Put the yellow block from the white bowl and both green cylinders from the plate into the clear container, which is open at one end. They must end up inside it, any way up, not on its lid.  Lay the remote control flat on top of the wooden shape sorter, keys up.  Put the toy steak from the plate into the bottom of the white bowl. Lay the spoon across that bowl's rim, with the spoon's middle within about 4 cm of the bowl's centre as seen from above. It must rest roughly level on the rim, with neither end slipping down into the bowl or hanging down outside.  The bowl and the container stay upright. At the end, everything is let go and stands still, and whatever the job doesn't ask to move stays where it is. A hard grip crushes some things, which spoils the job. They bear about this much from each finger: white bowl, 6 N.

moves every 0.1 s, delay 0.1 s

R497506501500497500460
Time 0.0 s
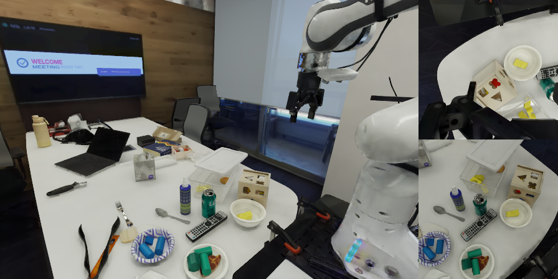C519 R585542420502600506412505452088e636465308

R494513502500494500460
R489524504501488500460
R485534507501483499469
R483540508501480499479
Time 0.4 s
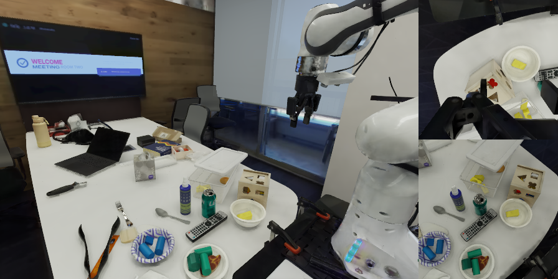C519 R582547420501600507417505445056e636463310

R483543509501478498489
R483544510502477498500
R483544510502477498500
R483543510502477498500
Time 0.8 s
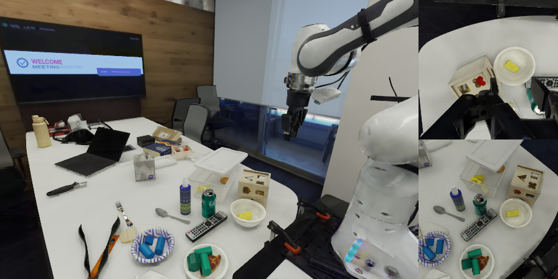C519 R576560422501600509430507429045e635458318

R483543510501477498500
R483543510501477498500
R483544511501477498500
R483545511502477497500
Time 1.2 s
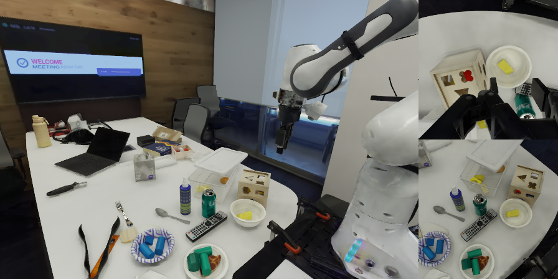C519 R571571423499599510445508417045e632453328

R483545511502477497500
R483545511502478497500
R483545511501478497500
R483546512501477497500
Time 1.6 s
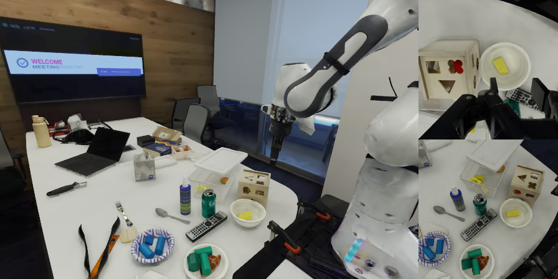C519 R566583425499599512464511407045e622448342

R482546513501477496500
R482546515502477496500
R481546516502477496500
R480548517502478496500
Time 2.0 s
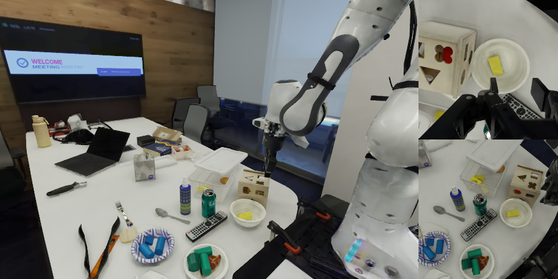C519 R561598426498599514488514402045e608447360

R479549517502479496500
R480547517502482497500
R481549517501488498500
R481550517501493499500
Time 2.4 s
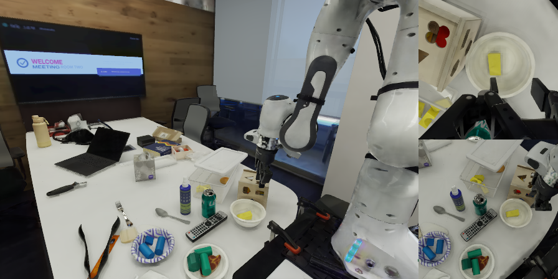C519 R556609428498599515506515401045e595451374

R481547516501496499500
R485547515
R489544515
R492540514
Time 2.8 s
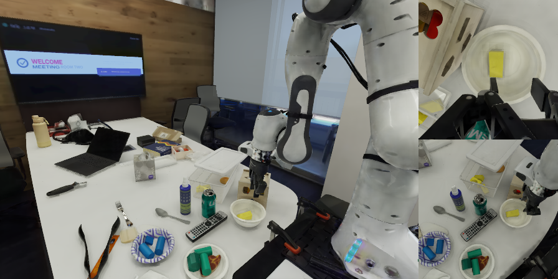C519 R552623430498599515511515402045e578461385

R495531513
R495526513
R495521512
R495517511
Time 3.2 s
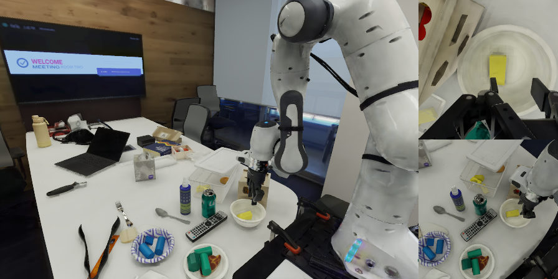C519 R552631431499599514513514402045e569468390

R495515510
R495511509
R495510509
R495509509
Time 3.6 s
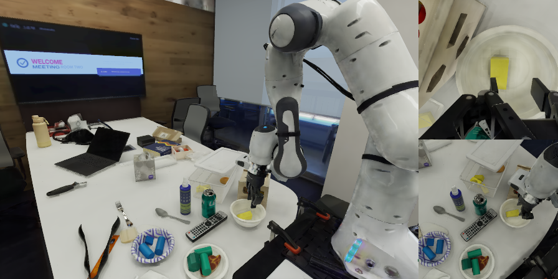C519 R552635432499599514513514402045e565472392

R496510509
R496510508
R496507508
R496505507
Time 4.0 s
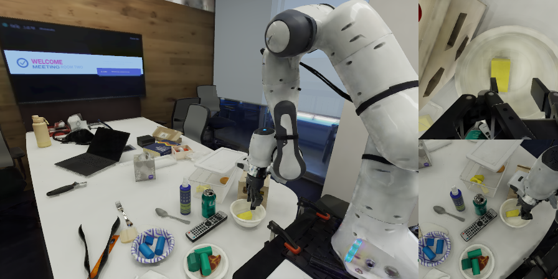C519 R552638433499599514513514402045e563475393

R495502507
R495500507
R495500507
R496500507
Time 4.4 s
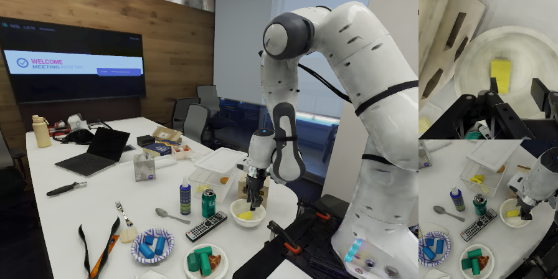C519 R552638433499599514513514402045e562476393

R497500505
R498501503
hold
hold
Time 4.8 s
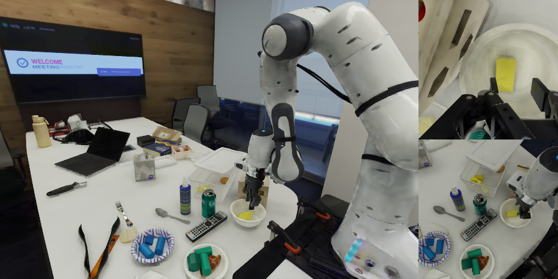C519 R551638434498599516512516402045e561476393

hold
hold
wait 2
R499514502
R499528505
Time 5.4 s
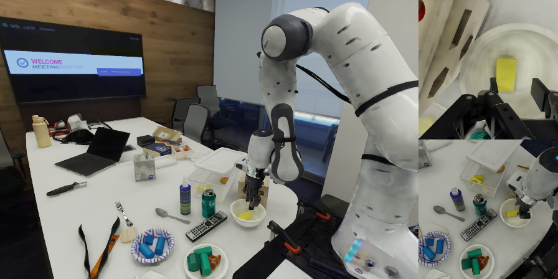C519 R551638434498599516511516402045e561477394

R499530505
R498536505
R497539505
R496536504
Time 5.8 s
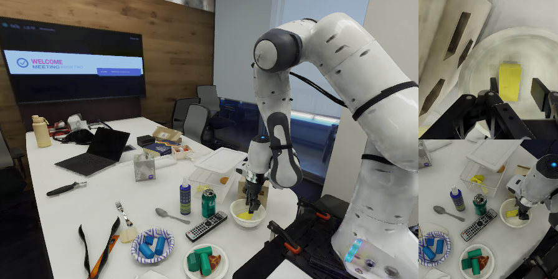C519 R551645436498599516511516402045e556484396

R496533504
R496523502
R496513501
R496506500
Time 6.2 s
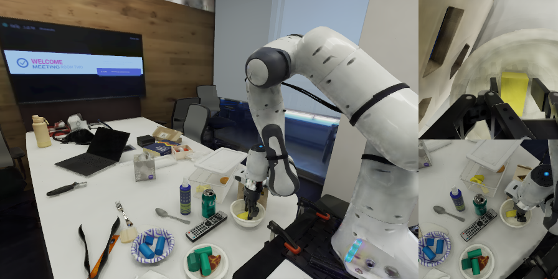C519 R551654437499599516512516402045e552493398

R496502500
R497501499
R497501498
R498501498
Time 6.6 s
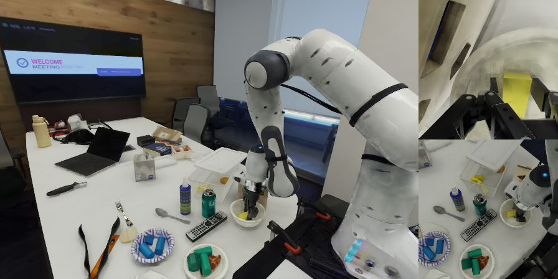C519 R550655438499599516512516402045e552494399

hold
R501500500499501500460
R501500501499501500460
R502500501500501500460
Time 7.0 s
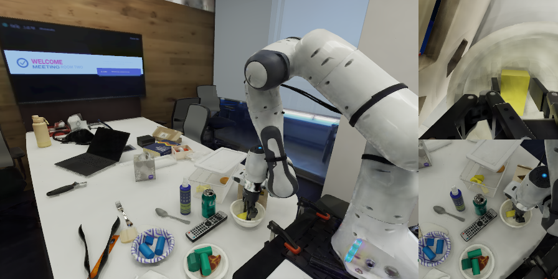C519 R550655437498599516511516402037e552494399

R501499500500500499469
R501499500500500499470
R501499500500500499470
R501499500500500499470
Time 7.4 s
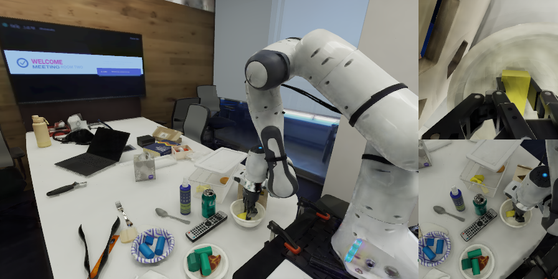C519 R550655437498599516511516402031e552494400

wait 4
R501491500
R501483500
R500466499
R500452498
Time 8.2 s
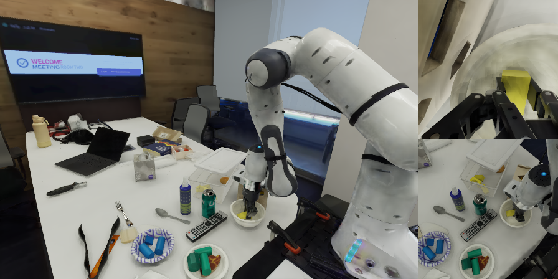C519 R550654438499599516510516402031e553492399

R502449495
R504452493
R505465491
R506478490498497501490
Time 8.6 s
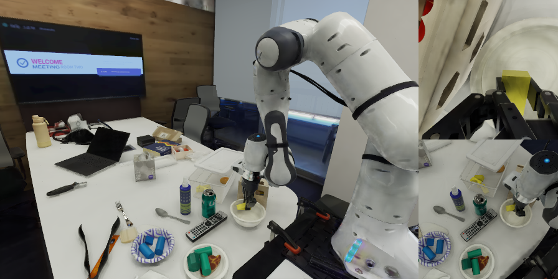C519 R549643440500599517509517402031e559482396

R505489490498497501490
R504494491498497501490
R502497492499497501490
R502496493499496501490
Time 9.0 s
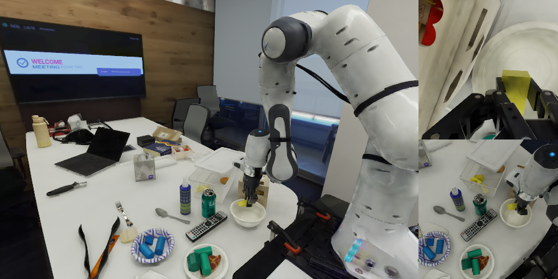C519 R550640439500599516508516402031e562477396

R501496494499497501490
R500496497
R500497499
R499498500
